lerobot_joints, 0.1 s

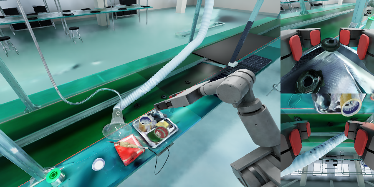R joints 148 -95 60 84 26 -92 6, 732 -146 226, 55 39 -74, -59 81 -1, 106. L joints -21 -60 82 -51 -11 -87 -22, 255 695 63, 95 -13 -30, -15 -99 -6, 23. Torso joints 592. Base. Camera 134 -1 789, 77 0 -63, 0 -100 -1
{"right_j1.pos": 148.0, "right_j2.pos": -94.8, "right_j3.pos": 59.8, "right_j4.pos": 83.8, "right_j5.pos": 26.1, "right_j6.pos": -91.9, "right_j7.pos": 5.8, "right_grip.pos": 100, "left_j1.pos": -20.9, "left_j2.pos": -59.9, "left_j3.pos": 82.2, "left_j4.pos": -51.2, "left_j5.pos": -11.5, "left_j6.pos": -87.4, "left_j7.pos": -21.7, "left_grip.pos": 21, "t1.pos": 592.0, "forward.pos": 0.0, "left.pos": 0.0, "turn_left.pos": 0.0}

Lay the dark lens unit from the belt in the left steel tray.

{"right_j1.pos": 148.0, "right_j2.pos": -94.8, "right_j3.pos": 59.8, "right_j4.pos": 83.8, "right_j5.pos": 26.1, "right_j6.pos": -91.9, "right_j7.pos": 5.8, "right_grip.pos": 100, "left_j1.pos": -21.0, "left_j2.pos": -60.1, "left_j3.pos": 82.4, "left_j4.pos": -49.9, "left_j5.pos": -11.6, "left_j6.pos": -88.6, "left_j7.pos": -21.7, "left_grip.pos": 13, "t1.pos": 592.0, "forward.pos": 0.0, "left.pos": 0.0, "turn_left.pos": 0.0}
